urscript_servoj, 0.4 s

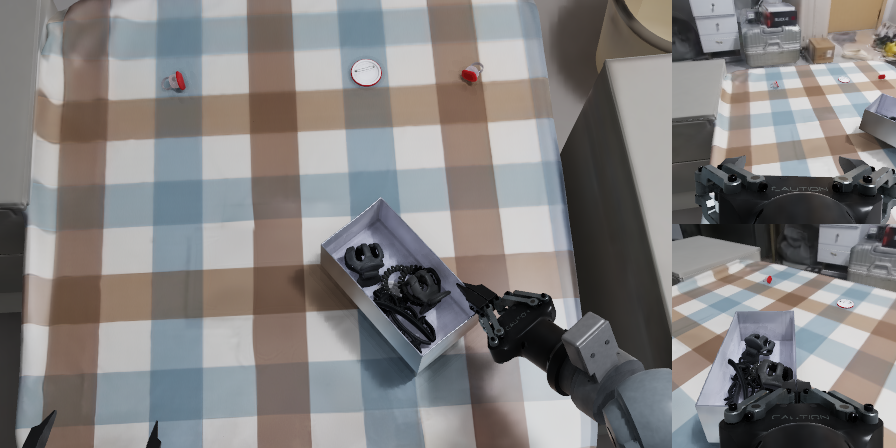R joints -67 62 15 76 12 -1 -28, 463 -182 86, 67 51 -54, 60 -80 -1, 2. L joints 109 -69 -26 -123 -13 14 -7, 304 204 217, 81 -12 -57, -15 -99 -2, 101. Camera 110 -14 1171, 38 -2 -93, -5 -100 0
servoj([-1.1612, 1.0785, 0.2634, 1.3317, 0.2164, -0.0128, -0.4805]) # right
rq_move(249) # right
servoj([1.9057, -1.2116, -0.4499, -2.1547, -0.2307, 0.2457, -0.1222]) # left
rq_move(0) # left

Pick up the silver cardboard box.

servoj([-1.1623, 1.0772, 0.2751, 1.3721, 0.2222, -0.0553, -0.4592]) # right
rq_move(255) # right
